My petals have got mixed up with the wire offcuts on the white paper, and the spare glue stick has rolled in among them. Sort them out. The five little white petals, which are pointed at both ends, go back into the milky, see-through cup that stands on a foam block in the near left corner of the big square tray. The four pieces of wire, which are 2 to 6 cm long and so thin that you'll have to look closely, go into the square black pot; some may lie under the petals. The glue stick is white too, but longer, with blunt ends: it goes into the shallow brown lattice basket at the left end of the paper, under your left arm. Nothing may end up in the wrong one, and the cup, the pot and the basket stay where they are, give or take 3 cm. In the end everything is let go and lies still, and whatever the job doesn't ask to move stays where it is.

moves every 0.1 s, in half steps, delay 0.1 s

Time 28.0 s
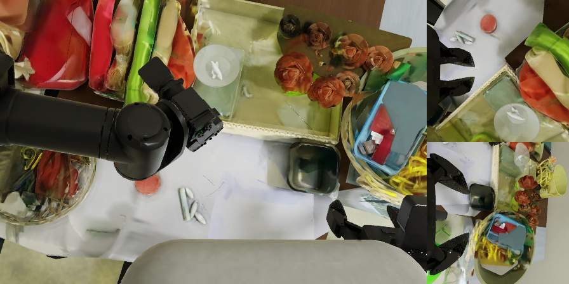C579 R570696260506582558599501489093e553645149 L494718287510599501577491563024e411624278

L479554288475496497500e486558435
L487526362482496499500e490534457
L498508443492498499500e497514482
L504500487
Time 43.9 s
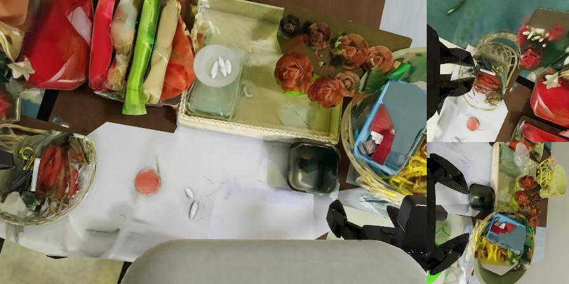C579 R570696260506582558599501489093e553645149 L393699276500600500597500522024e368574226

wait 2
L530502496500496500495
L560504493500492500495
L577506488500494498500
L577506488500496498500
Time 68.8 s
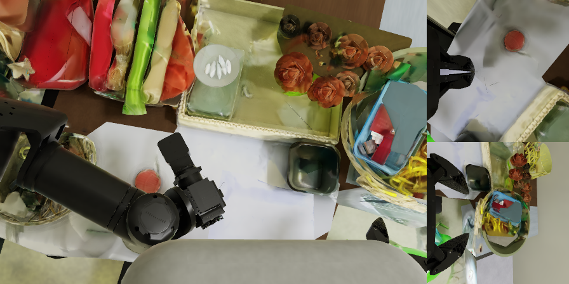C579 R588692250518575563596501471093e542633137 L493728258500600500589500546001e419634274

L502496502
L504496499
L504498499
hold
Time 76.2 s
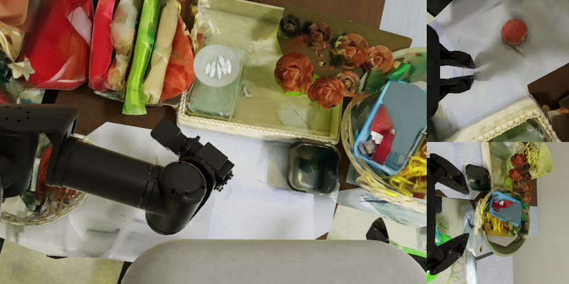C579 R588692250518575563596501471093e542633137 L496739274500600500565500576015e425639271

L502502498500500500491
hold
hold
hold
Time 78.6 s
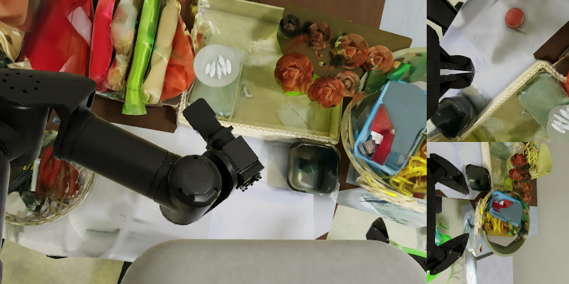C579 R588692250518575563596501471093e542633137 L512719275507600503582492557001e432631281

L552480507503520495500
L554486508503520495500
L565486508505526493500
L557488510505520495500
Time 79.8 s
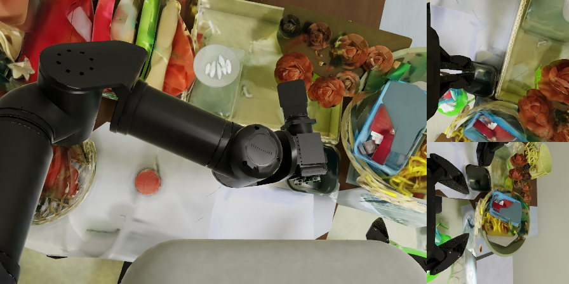C579 R588692250518575563596501471093e542633137 L547713278522598504597478509001e453624287

L546520508504520497500
L524538508504508499500
L515560503e520530474
L505566495498502500500e515534473
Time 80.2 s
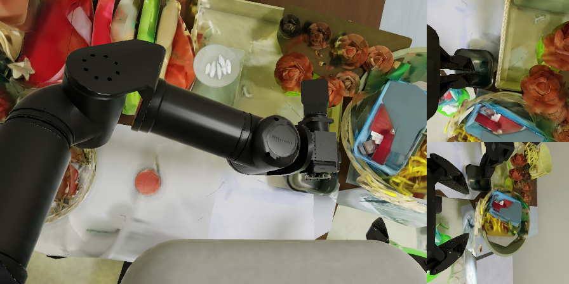C579 R588692250518575563596501471093e542633137 L555720280525597504597475497001e460624285

L504554491
L504544499
L501534496500500500514
L499522496500500500511
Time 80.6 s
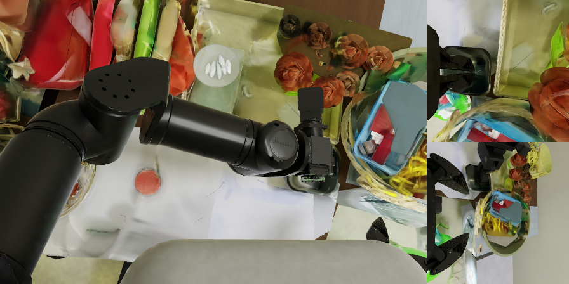C579 R588692250518575563596501471093e542633137 L556729280525597503597475497001e462628281

L501510496500502500508
L501504496e499510492
L497482496e486506501
L491462496
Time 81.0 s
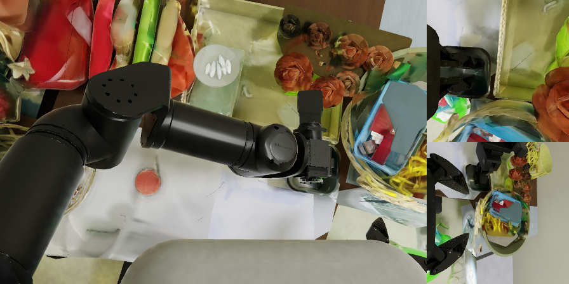C579 R588692250518575563596501471093e542633137 L555731280524597504597476496011e462630280

L489440498
L487426498
L486422499500500498505
L485422497500500498505
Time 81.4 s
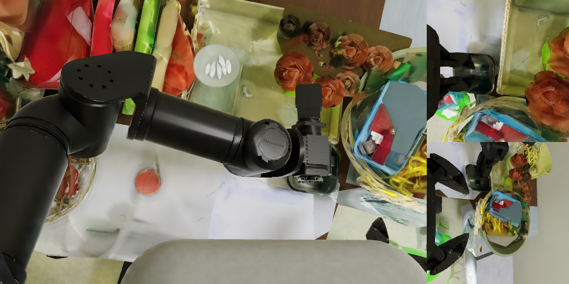C579 R588692250518575563596501471093e542633137 L552720279524597503597476496011e456627284

L487422496
L487422496
L494452499
L500482502
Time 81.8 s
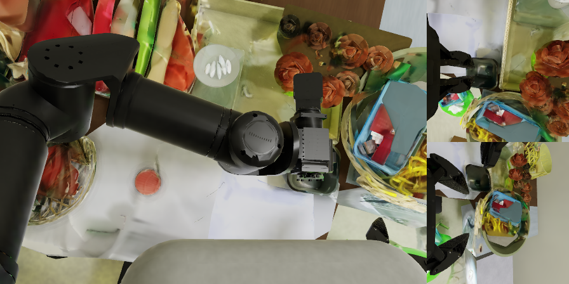C579 R588692250518575563596501471093e542633137 L549706278524597503597476496015e450623288

hold
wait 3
L500502498500502500500e498500500
L491508496502510502500e494502499
L480518493504518501500e486502501
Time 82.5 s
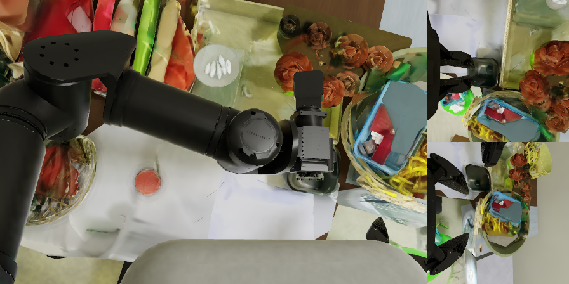C579 R588692250518575563596501471093e542633137 L548704278525597503597475494015e449622288

L465530488507526503500e478504500
L450538483507534507500e473504499
L439544477506542509500e471506497
L426550475506544511500e467506496
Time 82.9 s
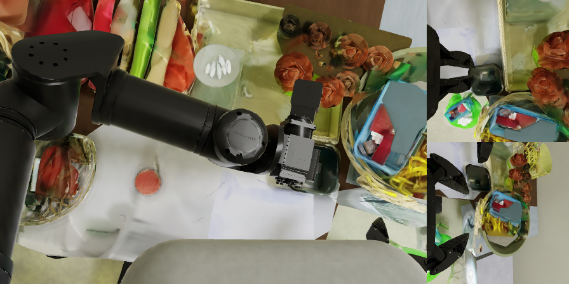C579 R588692250518575563596501471093e542633137 L541709276523597503593479471015e445622288

L410554478506544513500e465504496
L400556474505546515500e465504496
L396552475503544518500e466504494
L396548477501542518500e468504494
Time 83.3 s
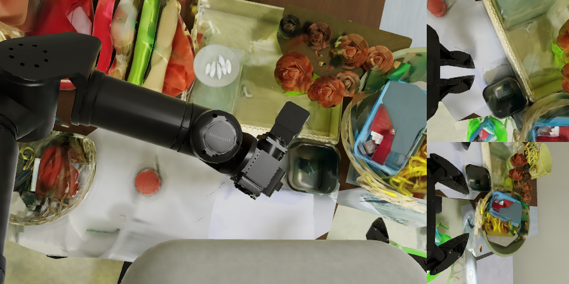C579 R588692250518575563596501471093e542633137 L523720271514599502580490440015e438623288

L401542482501536516500e473502495
L410534488501530516500e475502495
L429524489498522513500e483502495
L458516492499512508500e489502498
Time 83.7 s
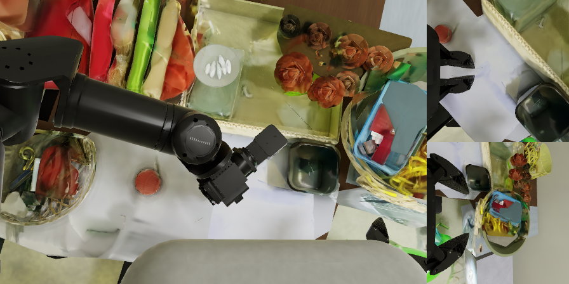C579 R588692250518575563596501471093e542633137 L504727268503600500562499422015e433623287

L481508497e496502499
L495504497
hold
hold
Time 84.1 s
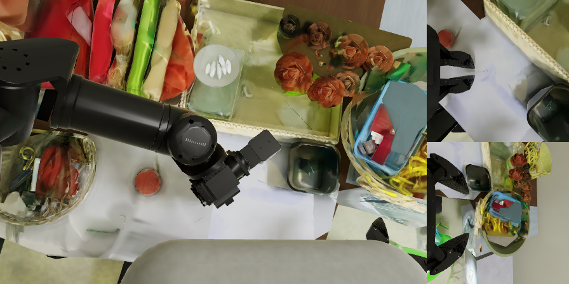C579 R588692250518575563596501471093e542633137 L500728267500600500560500420015e432623287

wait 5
L500514500
L500528500498498500500
L498534498498496500500
L498536500
L500532498
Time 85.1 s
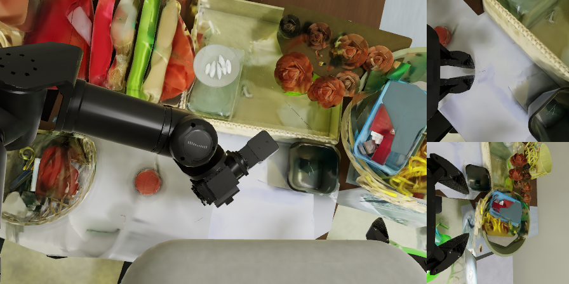C579 R588692250518575563596501471093e542633137 L500734268500600500561500421015e433625286

L499526496
L500516498
L500510498
L500508498
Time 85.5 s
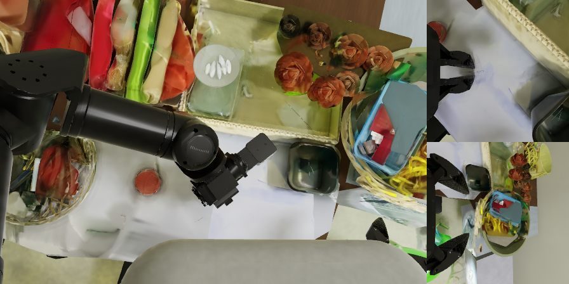C579 R588692250518575563596501471093e542633137 L500738268500600500561500421015e434627285

L500506498
L500504498500498500485
L500502498500498500485
L498502500500500500491
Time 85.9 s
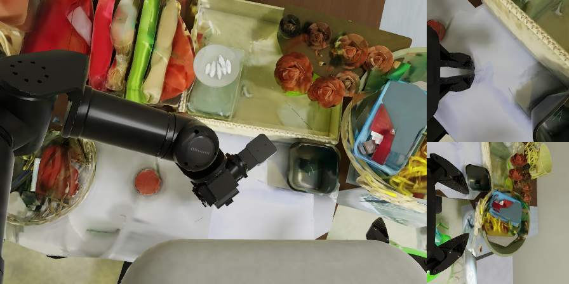C579 R588692250518575563596501471093e542633137 L500739267500600500561500421005e435627284

hold
hold
hold
L498486502
L498470502
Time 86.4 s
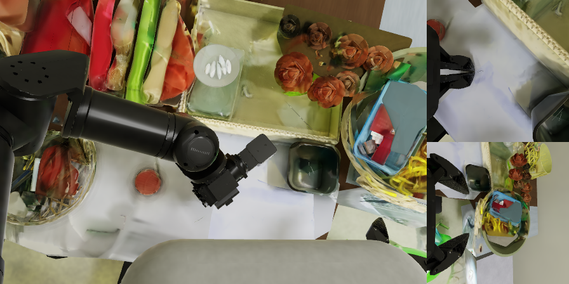C579 R588692250518575563596501471093e542633137 L500739267500600500561500421001e435627284

L502444500
L506426501
L509452502
L509482502
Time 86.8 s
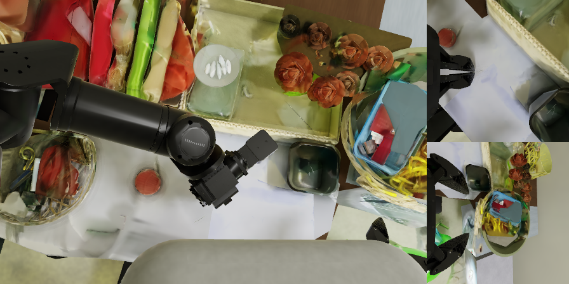C579 R588692250518575563596501471093e542633137 L499729267499600500561500421001e431624286

L504496499
L504496499
L504496499
L502496500
L502496500
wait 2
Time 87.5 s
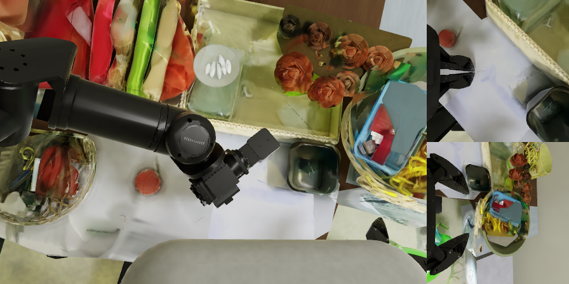C579 R588692250518575563596501471093e542633137 L500728268500600500561500421001e431623287

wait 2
L534480508501500494500
L568460516502502487500
L581454520503502485500
L572460515502502487500
L557470512501502492500
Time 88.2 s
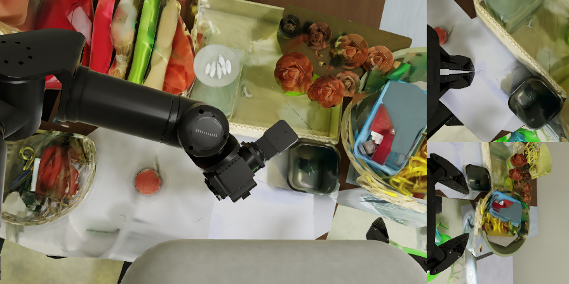C579 R588692250518575563596501471093e542633137 L511721270507600501560496420001e435621288

L560476515502502491500
L568478516502502489500
L564480515502502489500
L564486519502502489500
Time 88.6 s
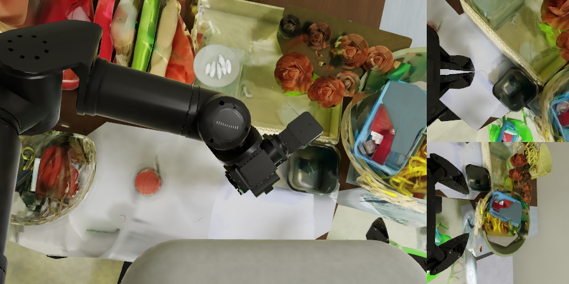C579 R588692250518575563596501471093e542633137 L524715273514599502559493419001e442620290

L568494518502502489500
L564494517502502491500
L564494515502502491500
L568496518502502489500
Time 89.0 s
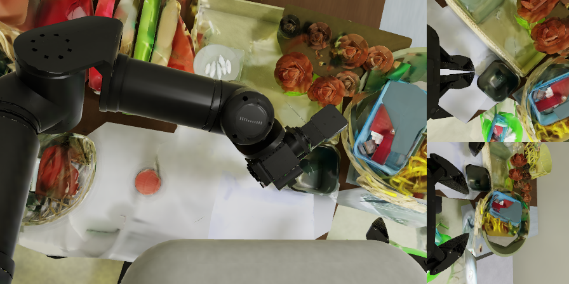C579 R588692250518575563596501471093e542633137 L535714276520598503557491419001e448619290

L564496515500502490500
L562508515502502491500
L566520516502502489500
L555522510501500492500
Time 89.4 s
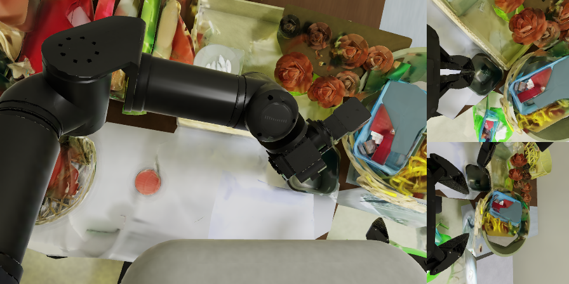C579 R588692250518575563596501471093e542633137 L548714279527596504555488418001e457619289

L527546505
L514566501500500498500
L504568497
L499556496
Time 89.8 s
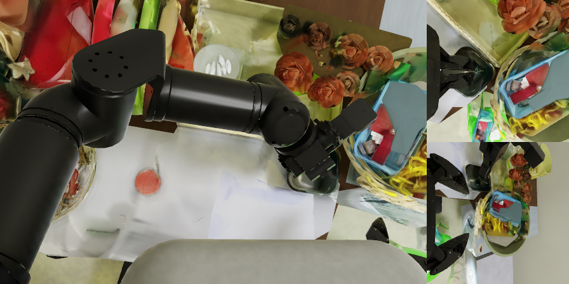C579 R588692250518575563596501471093e542633137 L556723281532595504554485417001e464622285

L499548496e512528477
L499536496500500500514e507524480
L501522492498500500511
L503508495500500500508
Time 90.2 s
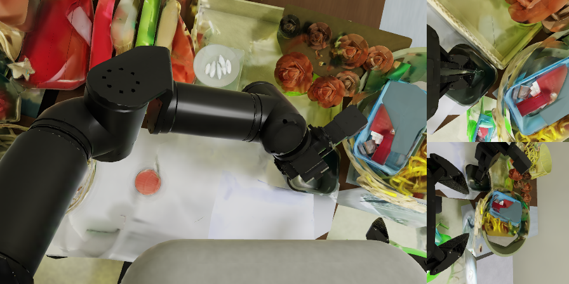C579 R588692250518575563596501471093e542633137 L556731281531595504554486417006e466626282

L502504498
L493484495
L487464494
L484440499
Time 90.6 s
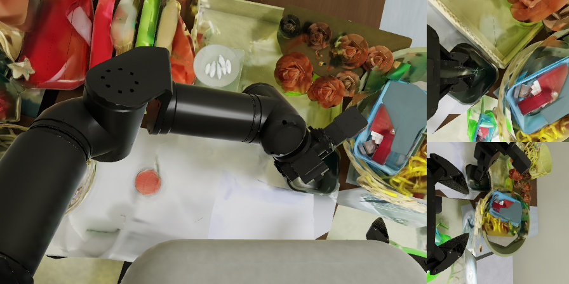C579 R588692250518575563596501471093e542633137 L555730280531595504554486417011e464626282

L480428500
L480422500500502498505
L479424498500502498505
L480424500e460486516
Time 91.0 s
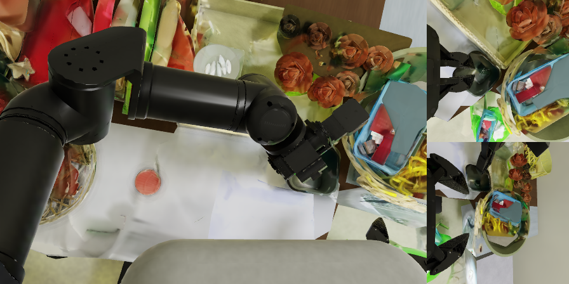C579 R588692250518575563596501471093e542633137 L550716280531595504554486417013e456622287

L477424498e462486513
L489454498
L500484500
hold
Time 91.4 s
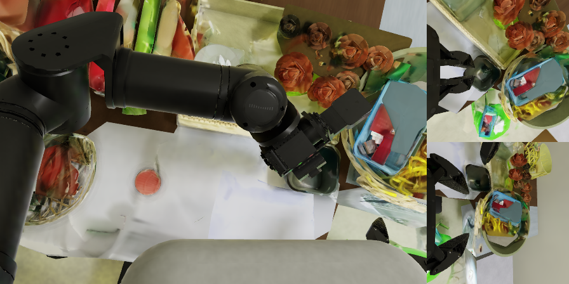C579 R588692250518575563596501471093e542633137 L547704280531595504554485417015e450619290

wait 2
L467524488501500506500e485508497
L386574456502502520500e447524489
L289622407499506537500e404538477
L238626360494508544500e382540465
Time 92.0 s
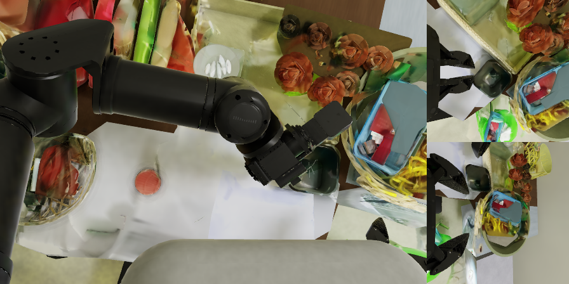C579 R588692250518575563596501471093e542633137 L538709278526596506554490417015e446621289

L337570400493506526500e426524475
L366540403491506520500e439514477
L386524426495504517500e445508480
L421520437492504512500e466508484
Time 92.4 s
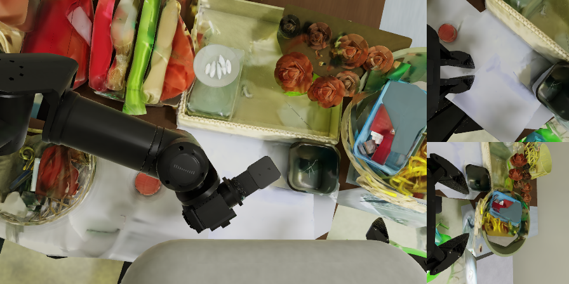C579 R588692250518575563596501471093e542633137 L497727255503600502552500415015e428626284

L485504485
hold
hold
hold
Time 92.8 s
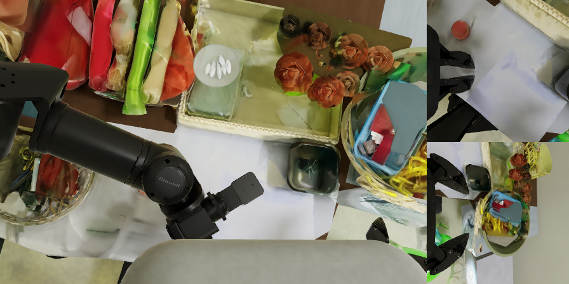C579 R588692250518575563596501471093e542633137 L491728251500600500551500414015e424627282

L498516498
L496530499500502500500
L493536497
L495536497500504502500
L495532497
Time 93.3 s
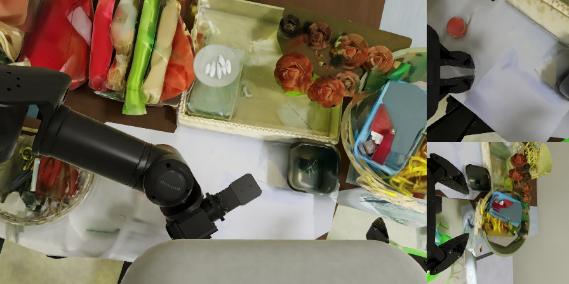C579 R588692250518575563596501471093e542633137 L490733251501600500550500414015e425628281

L497526496
L498518498
L500512498
L500510500
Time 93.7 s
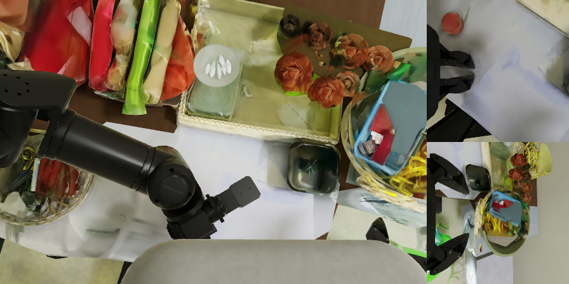C579 R588692250518575563596501471093e542633137 L490738251500600501549501413015e426630280

L500508498
L500504498498500500485
L500502498498500500485
L500502500500500500491
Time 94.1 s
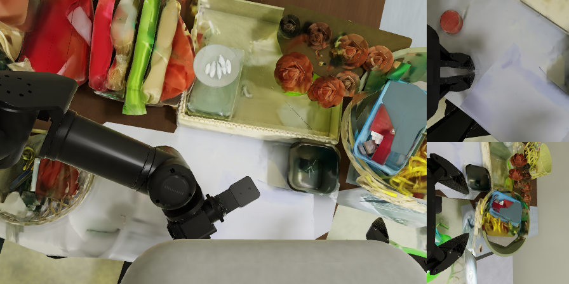C579 R588692250518575563596501471093e542633137 L490739250500600500549500413005e427630280

hold
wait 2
L500486502
L500470502
L502444502
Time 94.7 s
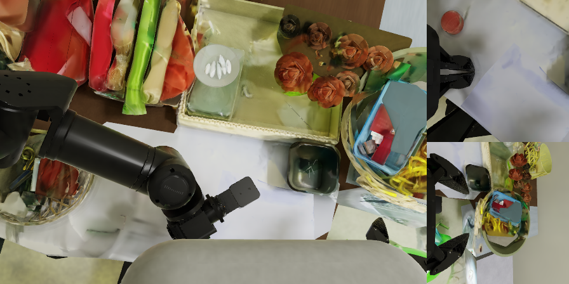C579 R588692250518575563596501471093e542633137 L490737250500600500549500413001e426630281

L502430502
L503454504
L503484504
hold
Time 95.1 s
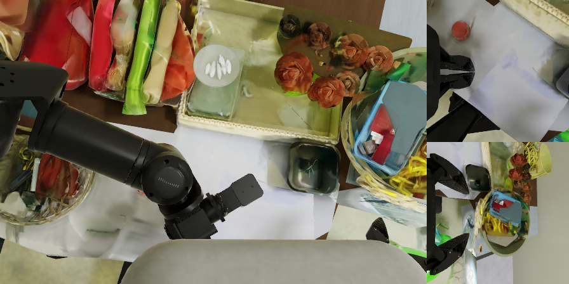C579 R588692250518575563596501471093e542633137 L490728250500600500549500413001e424626283

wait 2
L525488512501500496500
L551478523501500492500
L562476527501500492500
L561478531502500491500
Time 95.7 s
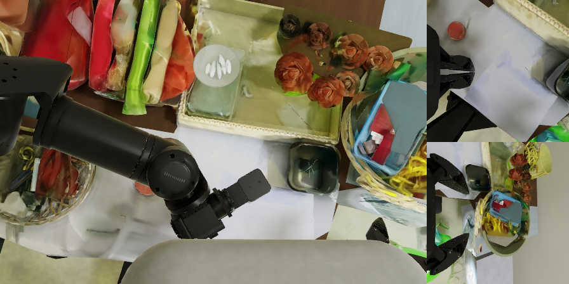C579 R588692250518575563596501471093e542633137 L496725253503600500549498413001e427626284

L565476531502500491500
L560476527502500491500
L562476527502500491500
L562478529501500492500
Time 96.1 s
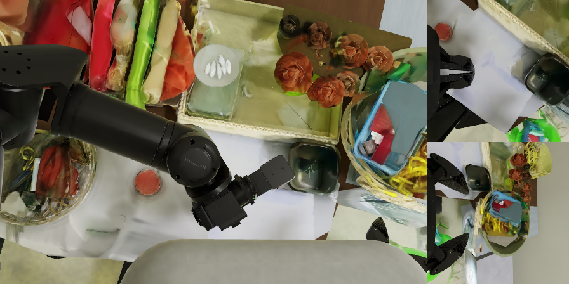C579 R588692250518575563596501471093e542633137 L508721258509600501549497413001e433624286

L562478529500500490500
L560480529502500491500
L564482529502500491500
L562484527501500492500
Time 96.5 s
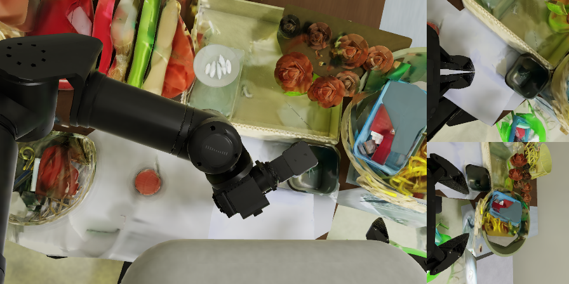C579 R588692250518575563596501471093e542633137 L518717263514599502549495413001e438622288

L562488529501500492500
L567490532502500491500
L563492531502500491500
L562494529501500492500
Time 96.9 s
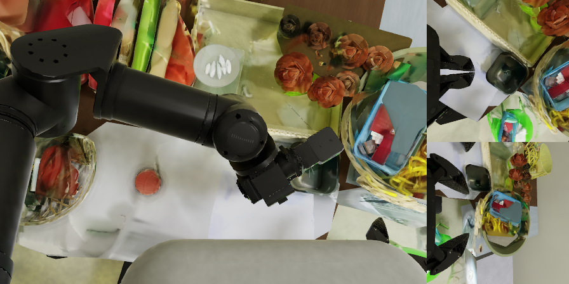C579 R588692250518575563596501471093e542633137 L533714269521598502548492413001e447621289

L565494531501500492500
L563494531502500491500
L562506529502500491500
L562516529502500491500
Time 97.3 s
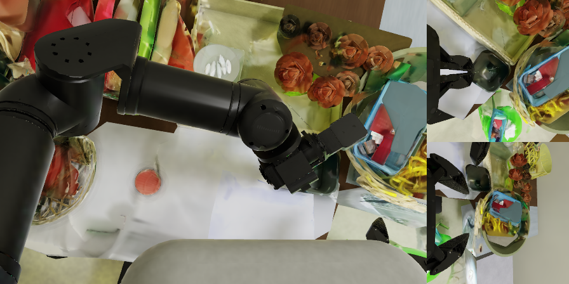C579 R588692250518575563596501471093e542633137 L546714275527596503547489412001e455620289

L553518525501498494500
L531540515
L516564507
L504570499
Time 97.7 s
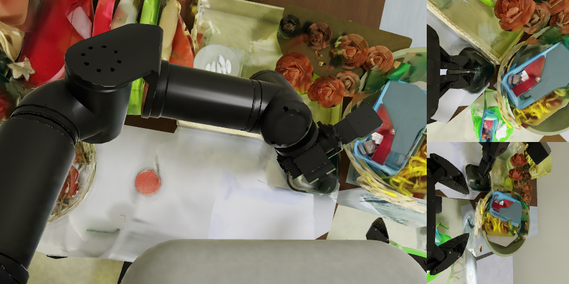C579 R588692250518575563596501471093e542633137 L555719280531595504547488413001e463621286

L501556496e514530475
L499548496e508528478
L501534494498500498514
L502520498500500498511
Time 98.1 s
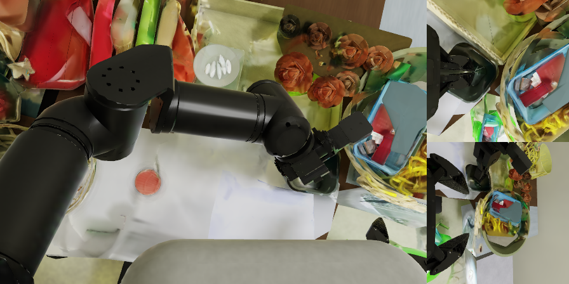C579 R588692250518575563596501471093e542633137 L556730280531595504547488413001e466625282

L500510498500500500508
L499506494
L493482495
L485462495
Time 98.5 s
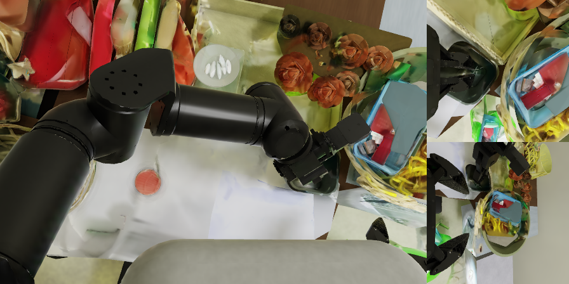C579 R588692250518575563596501471093e542633137 L555731280531595504547488413011e465626282

L482440499
L480428500
L480422500500500498540
L480422500500500498540
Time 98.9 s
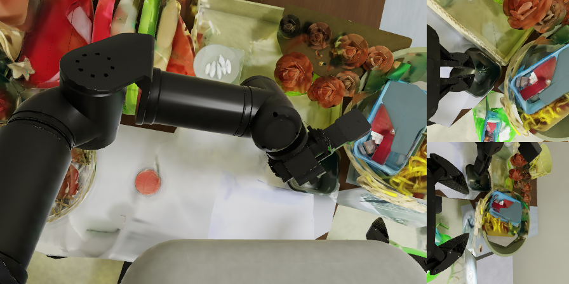C579 R588692250518575563596501471093e542633137 L551720279531595504547488413016e459623286

L478422500500500500530
L478422500502500500512
L490452502e477494506
L498484500e490504500
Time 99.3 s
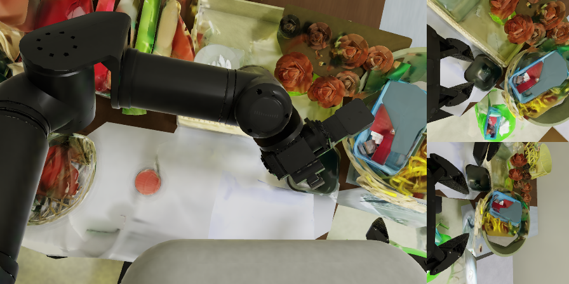C579 R588692250518575563596501471093e542633137 L547705279531595504548489413050e452618290

hold
hold
hold
hold
